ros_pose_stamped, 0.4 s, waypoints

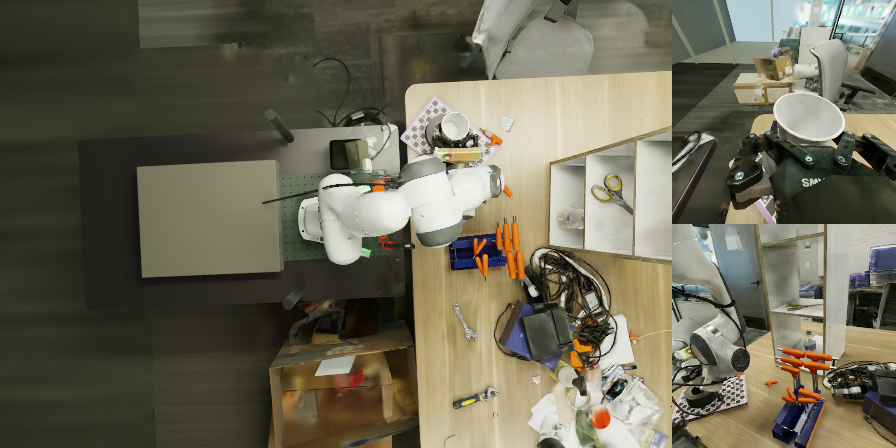R 376 314 152, -2 92 -40, 100 3 1, 80. Camera 44 -2 1996, -4 -1 -100, 100 -1 -4
pose: {position: {x: 0.3760, y: 0.3137, z: 0.1517}, orientation: {x: -0.581, y: -0.600, z: -0.385, w: 0.392}}
gripper: {position: 0.0798}

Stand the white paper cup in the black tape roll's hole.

pose: {position: {x: 0.3712, y: 0.3166, z: 0.1338}, orientation: {x: -0.574, y: -0.613, z: -0.373, w: 0.394}}
